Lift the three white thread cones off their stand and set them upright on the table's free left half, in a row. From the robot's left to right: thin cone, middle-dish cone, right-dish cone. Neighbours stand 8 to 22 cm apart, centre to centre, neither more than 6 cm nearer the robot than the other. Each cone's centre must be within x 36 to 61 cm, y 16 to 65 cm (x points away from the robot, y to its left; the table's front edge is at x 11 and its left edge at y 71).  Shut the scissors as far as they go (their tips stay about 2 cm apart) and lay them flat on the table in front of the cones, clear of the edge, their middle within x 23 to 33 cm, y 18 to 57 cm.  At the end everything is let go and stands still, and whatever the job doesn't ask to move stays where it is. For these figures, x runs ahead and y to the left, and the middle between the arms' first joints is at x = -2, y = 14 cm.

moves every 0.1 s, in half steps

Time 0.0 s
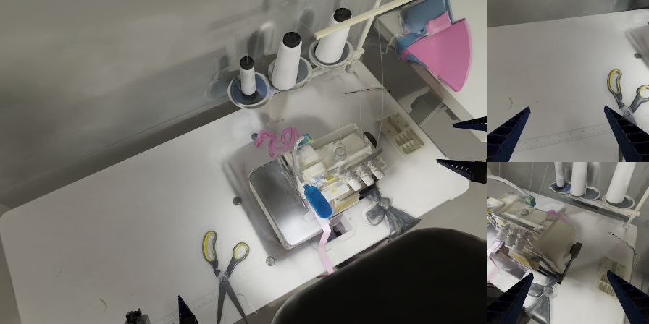C567 R615666331433560544555501583104e648585246 L454699248476561576595500530104e493633138

L519510512490504498500
L539520522482510497500
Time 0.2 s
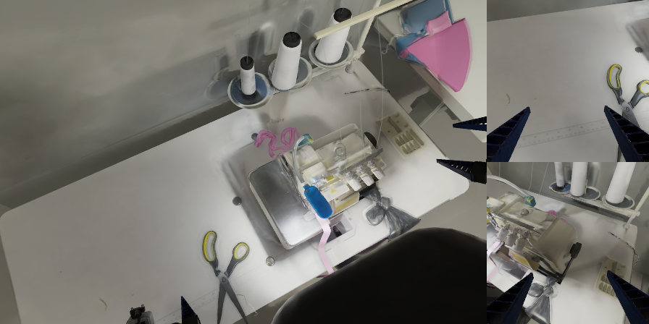C567 R615666331433560544555501583104e648585246 L456701248478565572596501528104e493635140

L566526546472516495500
L585540556459522494500
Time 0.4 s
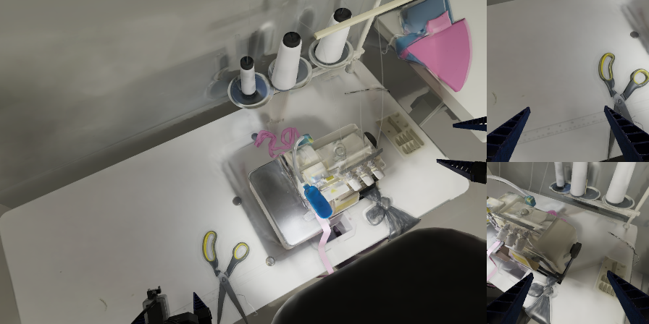C567 R615666331433560544555501583104e648585246 L463705252483575563597503522104e493643147

L597538571458524492495e458604626
L600542568456524491495e445594648
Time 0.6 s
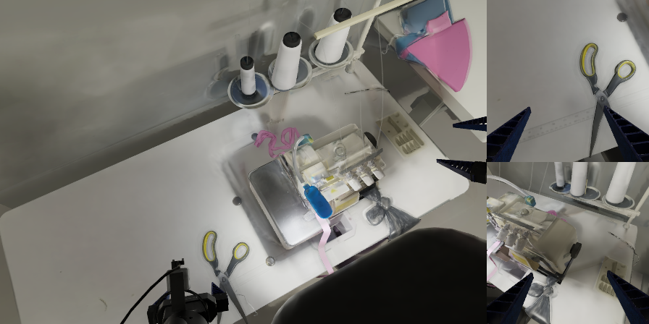C567 R615666331433560544555501583104e648585246 L473710258491586551599502514101e490653161

L593542563457526494495
L588540561459524494500
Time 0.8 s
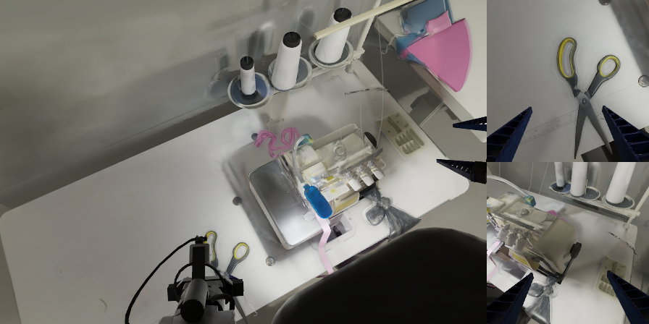C567 R615666331433560544555501583104e648585246 L483714264497593537600501505098e488659177

L562530544471518497500e475524617
L540520529481512499500e465510577
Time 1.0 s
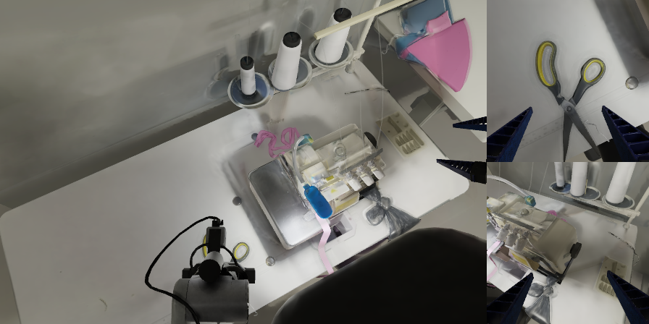C567 R615666331433560544555501583104e648585246 L489717269500596529600500500097e486662188

L516512509489506500500
L505502504
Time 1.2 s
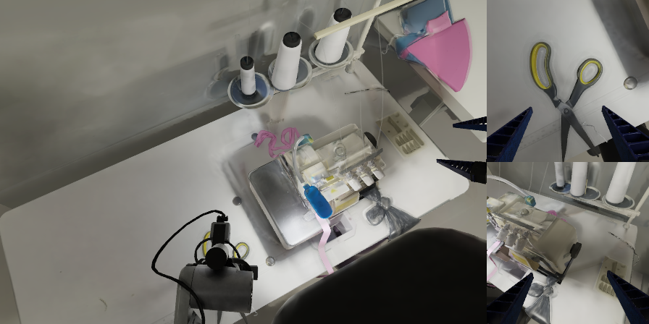C567 R615666331433560544555501583104e648585246 L490718269501597526600500498097e484662191

hold
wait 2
L497522501
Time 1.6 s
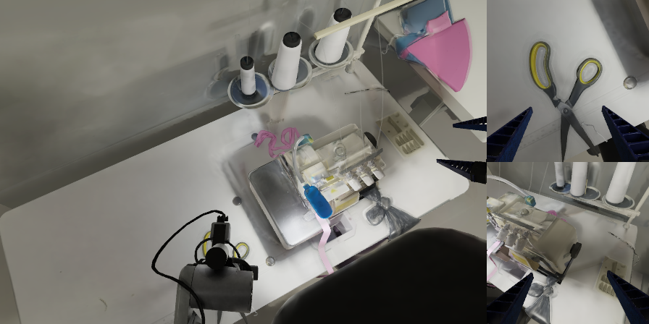C567 R615666331433560544555501583104e648585246 L490718270501597526600500498097e484662191

L493542501
L491556496e462500493
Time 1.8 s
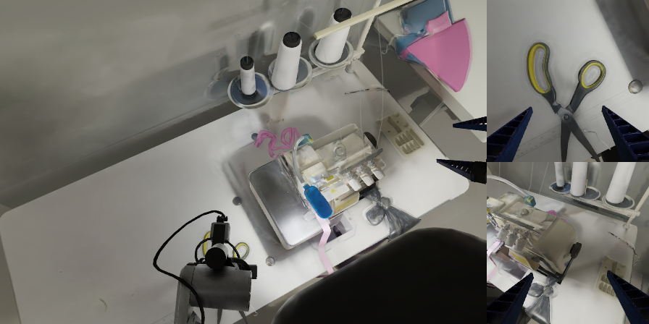C567 R615666331433560544555501583104e648585246 L490723270501596526600499498097e482662191

L493560495e452500496
L494542498
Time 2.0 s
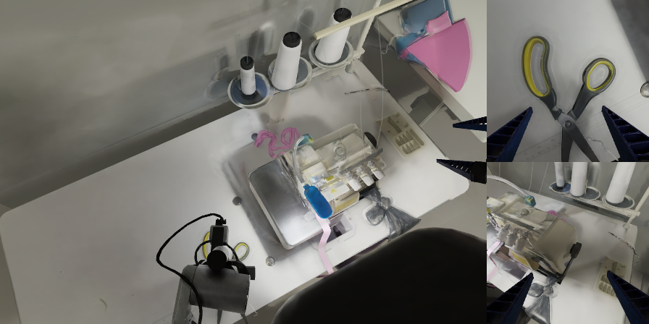C567 R615666331433560544555501583104e648585246 L489729270501597526600500498097e478662191

L499526497
L501514498e465498506
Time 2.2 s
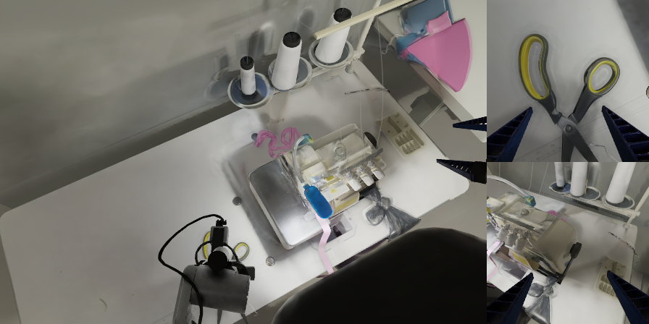C567 R615666331433560544555501583104e648585246 L489731270501597526600499499097e476662191

L501508498e454496507
L497502503501502503460
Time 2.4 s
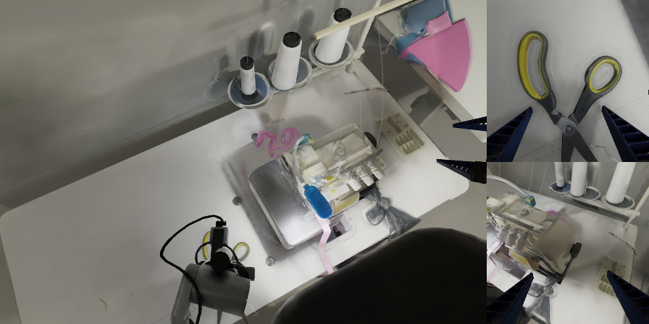C567 R615666331433560544555501583104e648585246 L489731270501597526600500498090e472662192

L502500501502502501460
L501500498500500500460e469496507
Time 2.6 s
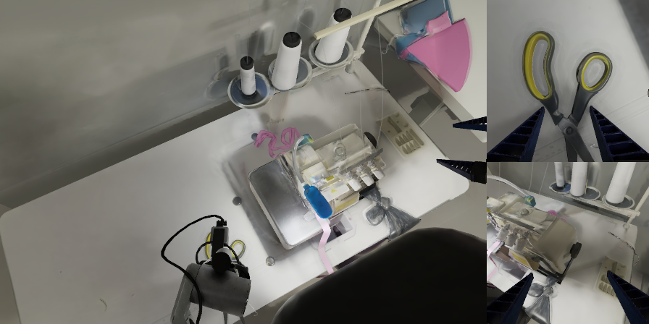C567 R615666331433560544555501583104e648585246 L489731269501597526600499499058e471661192

L501500498500500500460e463494511
L497498503501504503460
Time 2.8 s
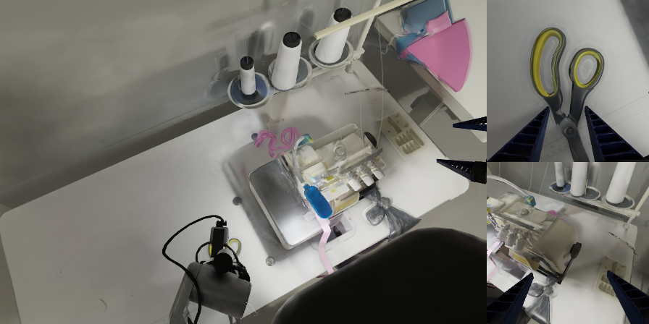C567 R615666331433560544555501583104e648585246 L489731270501597526600500498051e468661193

L502500501500500500460
L501494498500498500460
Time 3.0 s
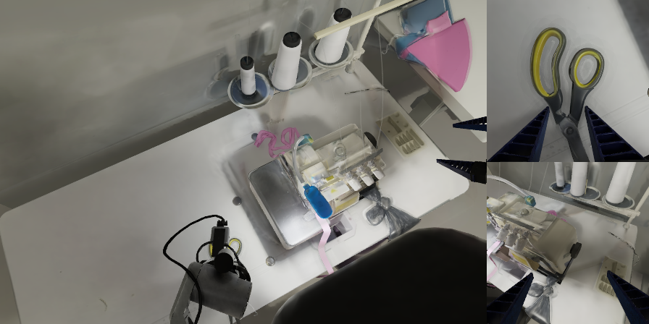C567 R615666331433560544555501583104e648585246 L489731270501597526600500498051e468661193

L499490497500500500460e466492510
L500476500e462492515
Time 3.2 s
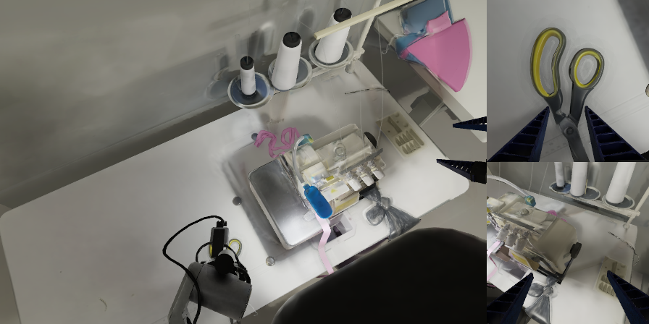C567 R615666331433560544555501583104e648585246 L489730269501597526600500498051e466660193

L499464504
L501474503
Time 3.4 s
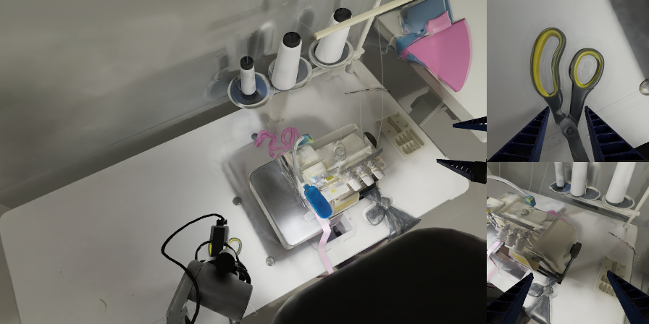C567 R615666331433560544555501583104e648585246 L489727270501597526600500497051e465660194

L499492502
hold
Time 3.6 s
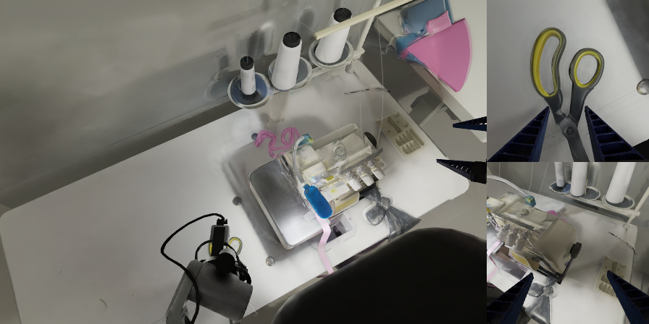C567 R615666331433560544555501583104e648585246 L489726270501596526600500497051e464660194

hold
hold
R481496516501504503500 L490500498500508500490
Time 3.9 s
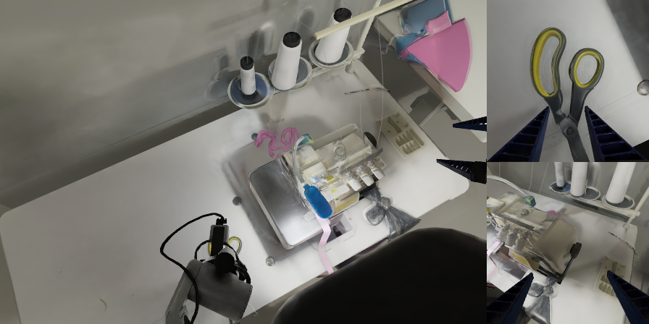C567 R614666332433559544556501583104e648585247 L489726270501597526600500496051e463660194

R460494531505508504500 L486500499500518500490
R425488552508510507495 L469496503500536500490
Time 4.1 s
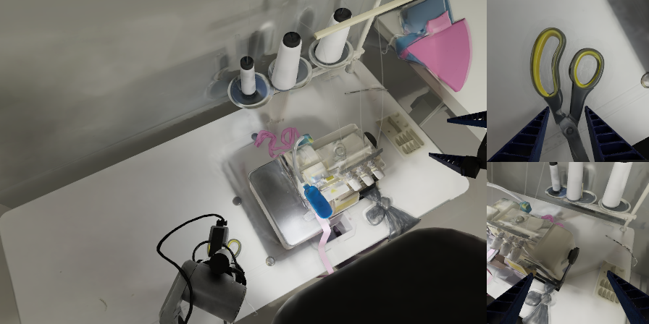C567 R610665336434557548559500581103e648585247 L487726269504597525599499486051e460659194

R407484566509514510495 L458494507500548500490
R394482572510514513493 L446494506501554503490
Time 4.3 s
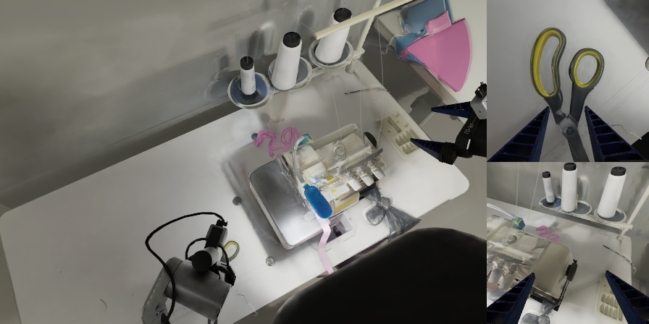C567 R600664344435553554564500577098e647586250 L483726269509597524594499467051e453656195

R392482571512516513495 L448496505502558501490
R389484572513514512494 L442498505501558503490
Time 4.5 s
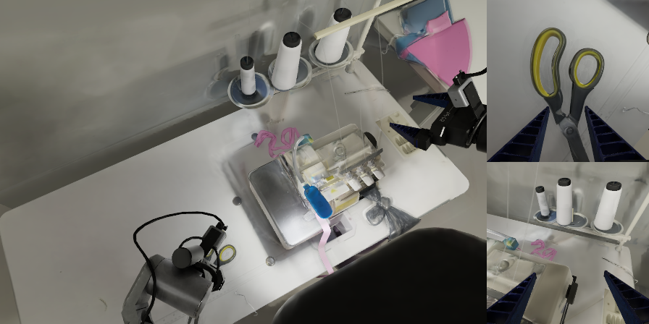C567 R590662352437548561569499572095e647589255 L478726270515596522584499446051e446652196

R386486569511512511500 L442496505501556503490
R383492565508510512494 L447498504499554502490
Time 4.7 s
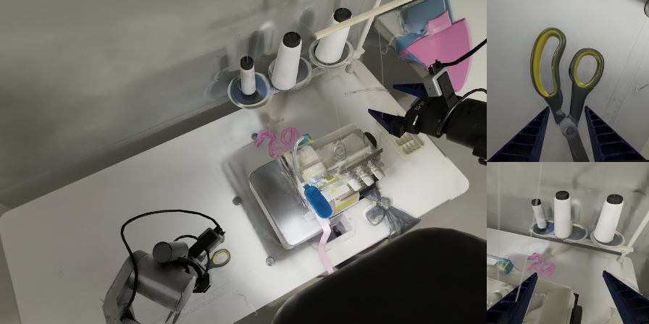C567 R578661360438543566573499569091e645593262 L473725270519596518571500429051e440648198

R381498560508506512495 L449502503499550502490
R380504558507504509493 L462512502500536500490
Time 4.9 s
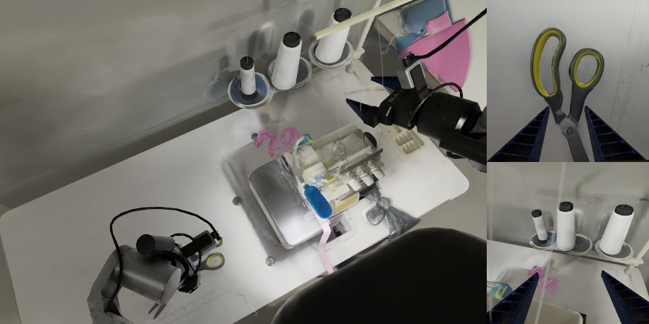C567 R566661366439539569574499567087e642598269 L469726270522596515557500418051e436646200

R379508555507502509495 L472520500499522502490
R381516549508498507494 L486526499497510501490
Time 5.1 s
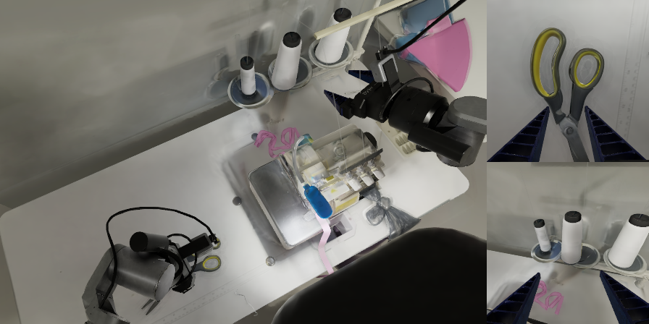C567 R554663371438535570575500566083e637605277 L466728270522597514551500414051e436645201

R378522546506496507500 L492528499498504499490
R380526542506494507494 L500520500
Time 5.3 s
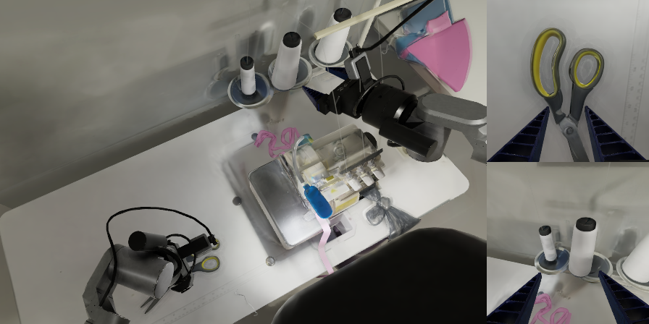C567 R542665376436532569574501568080e630612284 L466730270523597513550500414051e436645201

R379530538505492504500 L499510497
R387532535505490504494 L501504498500500500518
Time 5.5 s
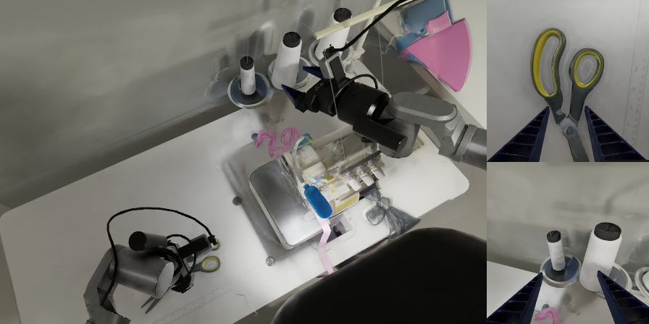C567 R529669379433530568571501570076e622619290 L466731271523596513550500413051e436645202

R394528533505490504500 L498502499500500500518
R426522524504494501500 L499502497499500502515
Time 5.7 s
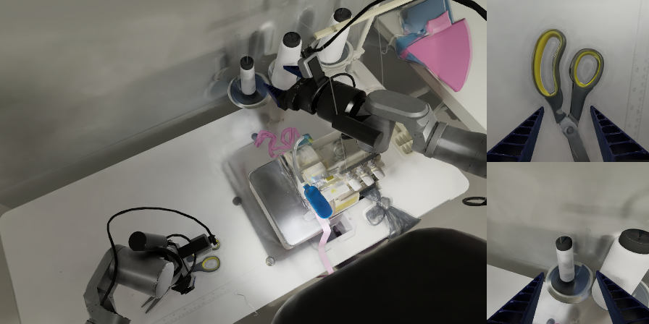C567 R519672382430528566569501572073e614623293 L466731271523596513550500413066e436645202

R450512517 L500502496
R479506509 L501502496
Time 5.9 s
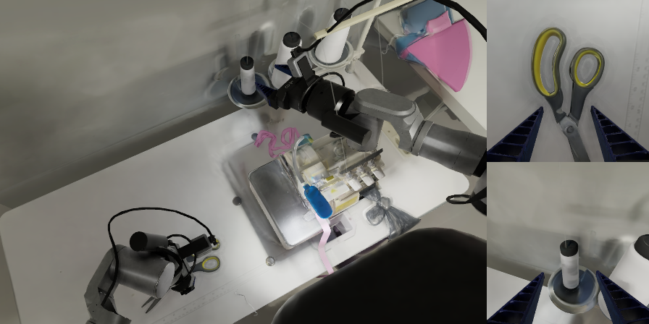C567 R515673383430528566568500573073e610625295 L466731271522597513550500413067e436645202

R492502503
hold
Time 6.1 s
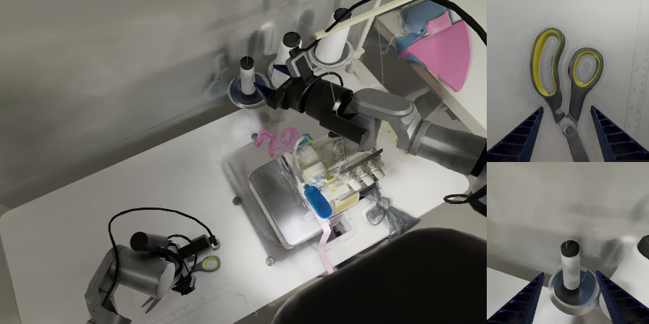C567 R515673384430528566569500573073e610625295 L466731270522597513550500413067e436645202

hold
hold
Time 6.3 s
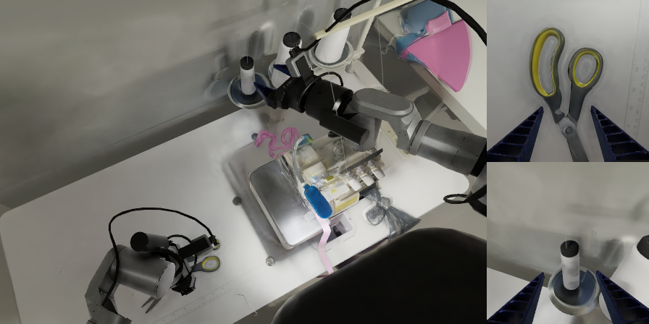C567 R515673384430528566569500573073e609625295 L466731270522597513550500413067e436645202

hold
R483510517 L498482499
R464520535 L498466499
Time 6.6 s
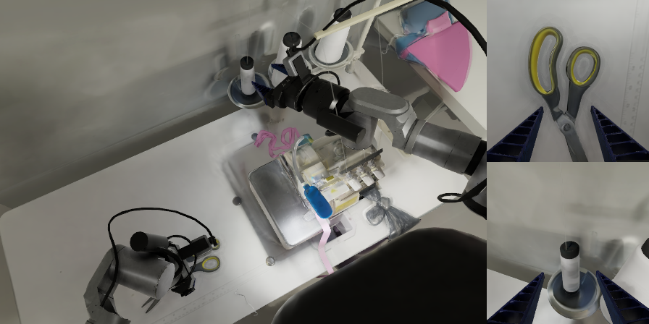C567 R512674386430528566568500573073e606626296 L466730270522597512550499414067e436645201

R452524545500498500490 L500454506
R451524552500500500490 L500452504
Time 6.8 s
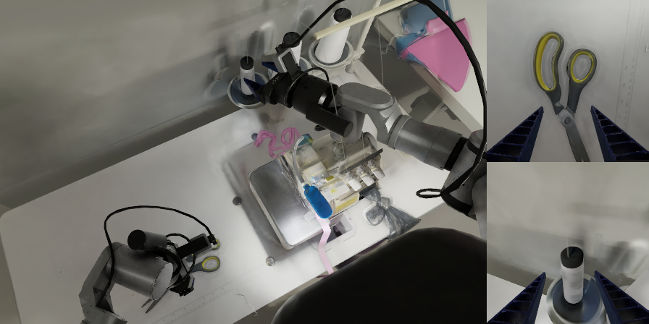C567 R507677391429528565568500573067e598628299 L466725270522597512550499414067e434643201

R463518543500500500485 L500456504
R475512531500500500489 L500462504
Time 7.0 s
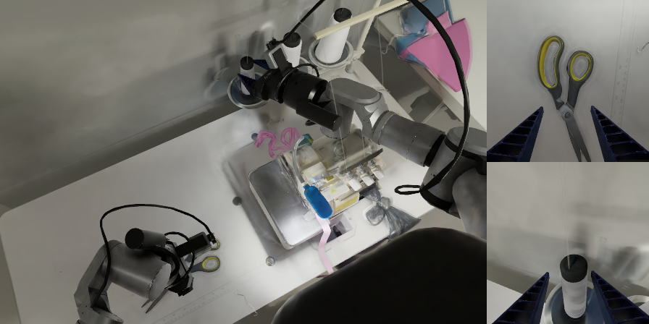C567 R503679394429528565568501574057e591629300 L466721270522597512550500413067e433642201

R489508522501502498494 L500478504
R492504510 L499492504
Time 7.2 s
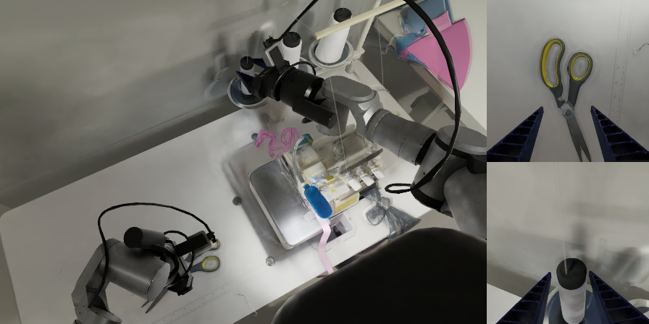C567 R502679396430528565568500573054e588629301 L466719270522597513550500413067e432642201

R496502505500500500460
R497500501500500500460
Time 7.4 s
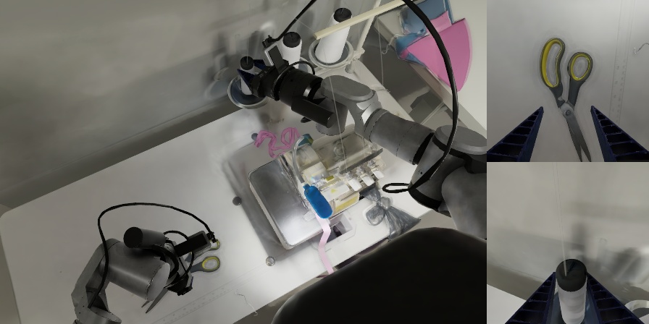C567 R502680396430528565568500573038e587629301 L466719270522597513550500413067e432642201

R500498500500500500460
R500498500500500500465
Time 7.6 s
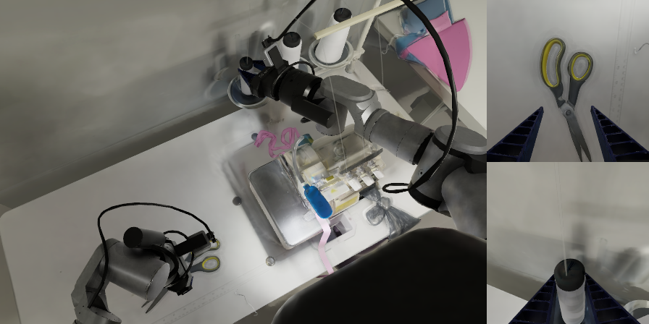C567 R502680396430528565568500573035e587629301 L466719270522597513550500413067e432642201

R502480501500500500465
R500464500500500500465
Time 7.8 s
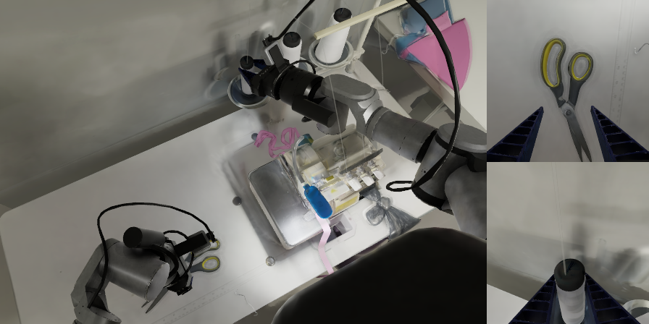C567 R502678396430528566568500573035e589627302 L466719270522597513550500413067e432642201

R497422501
R494394498
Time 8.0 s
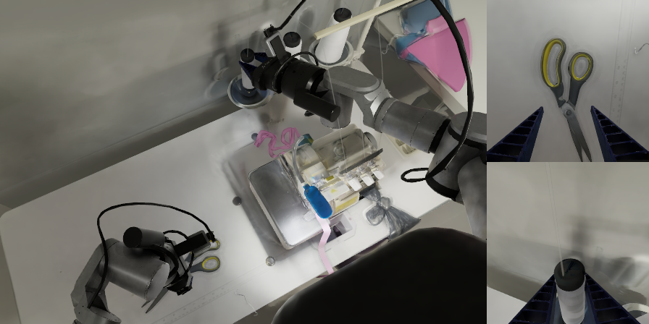C567 R503669397430528566569500573035e593621304 L466719270522597513550500413067e432642201

R494404498
R492438493
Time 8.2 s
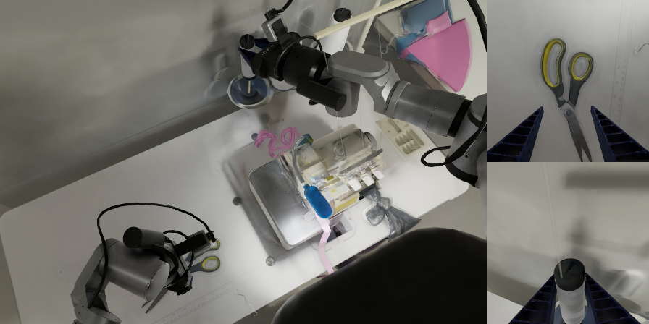C567 R502660397430528566568500573035e596613307 L466719270522597513550500413067e432642201

R496474494
R498490499
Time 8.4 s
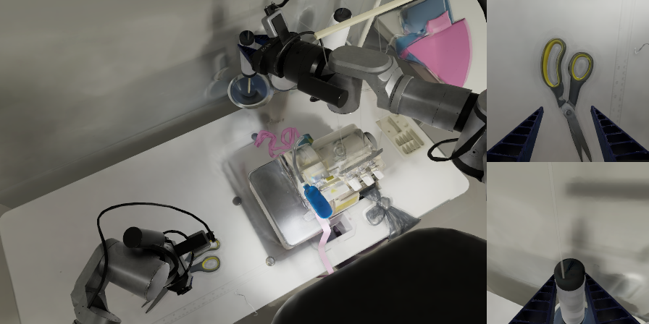C567 R502658397430528565568499573035e596611307 L466719270522597513550500413067e432642201

hold
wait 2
R487500480499496502490 L493484519507494494500
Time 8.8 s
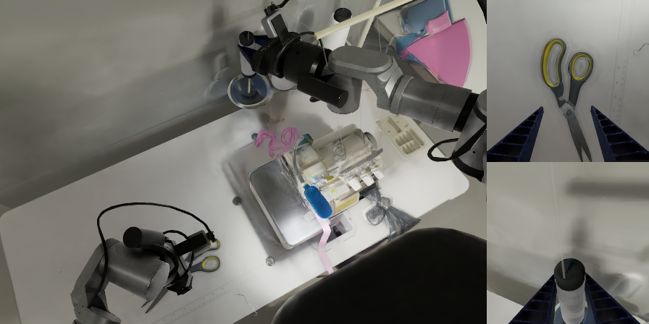C567 R501658396429528565568500574035e596611307 L466718271523596514551500414067e432642201

R474500462499492502490 L484466539513488488500
R454502437500486500490 L471444568522480483500
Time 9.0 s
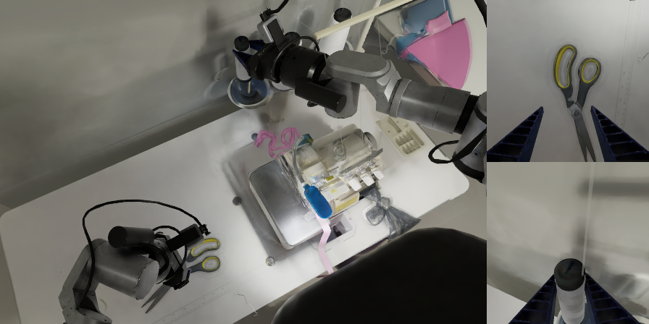C567 R497657391427528562565500576035e597611307 L464714276527594521555502417067e431640200

R441502421501482498490 L465428587527474476500
R428504406500478500490 L457420597529470475500
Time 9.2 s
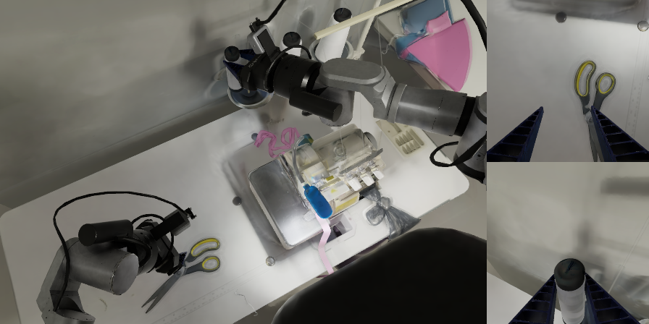C567 R491658382423528557560500580035e597612307 L461706286533588533563505423067e430639199

R424504405500478500490 L455420596529470475500
R419504405500478500490 L457422597530472473500
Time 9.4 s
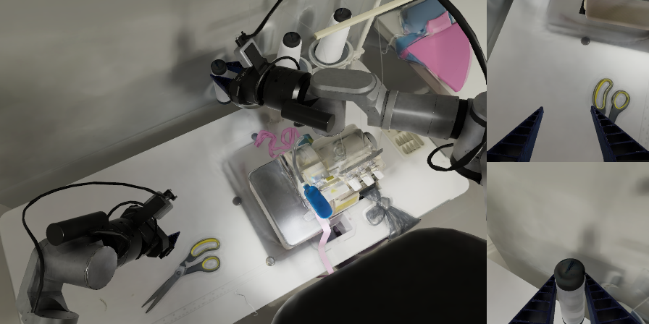C567 R483658373419528551553500585035e595612307 L457697296537580546572507430067e429639199

R419504407500478500490 L459422598530470473500
R416502408500478500490 L473424605530470473500
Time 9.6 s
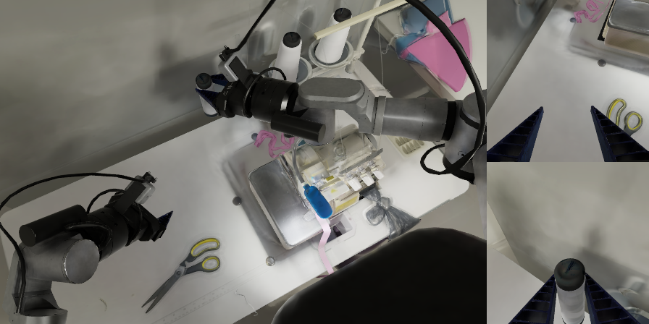C567 R475659363415528544546500589035e592613308 L453689306539571559579507439067e431640201

R417504411500478500490 L486424611533470472500
R423502418502478501490 L504436609531470471500
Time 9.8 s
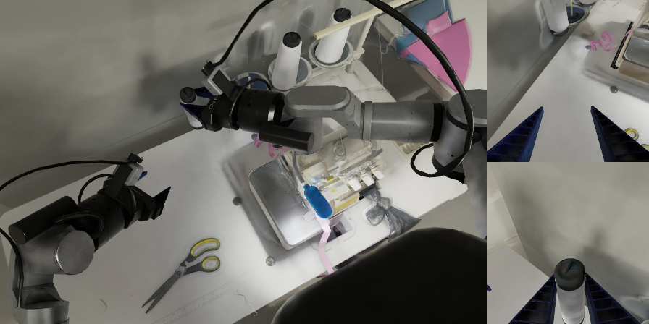C567 R466659354412528538539500592035e588614308 L452681318539559571586505449067e434642204

R429502424500480500490 L517448604527472474500
R449502445500486500490 L522466575520482482500
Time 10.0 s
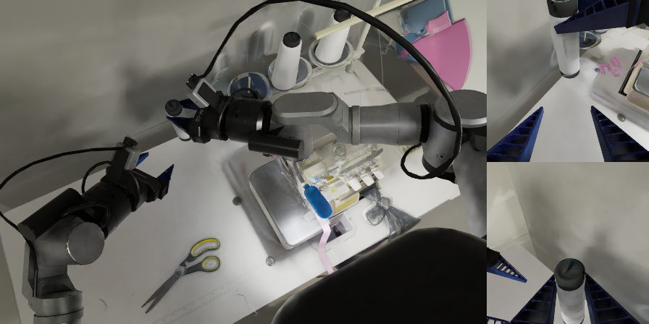C567 R459660347409528532533501594035e584615308 L455676327537549579590502457067e438645207

R467500465502492501490 L517480550513488488500
R487502488 L505494526507492494500
